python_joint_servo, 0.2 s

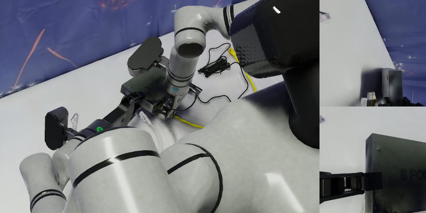R joints 75 120 -148 -43 66 59 35, 326 9 9, 9 5 -99, 47 -88 0, 5. L joints -5 -113 100 53 69 53 -157, 354 84 74, 48 -77 -42, 20 -37 91, 26. Camera -116 247 896, 46 -21 -86, -42 -91 0
right.servo_j([1.300, 2.101, -2.578, -0.757, 1.146, 1.036, 0.612])
right.gripper.move(0.005)
left.servo_j([-0.095, -1.969, 1.746, 0.929, 1.199, 0.923, -2.744])
left.gripper.move(0.026)

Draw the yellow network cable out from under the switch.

right.servo_j([1.286, 2.084, -2.589, -0.803, 1.136, 1.040, 0.637])
right.gripper.move(0.000)
left.gripper.move(0.010)
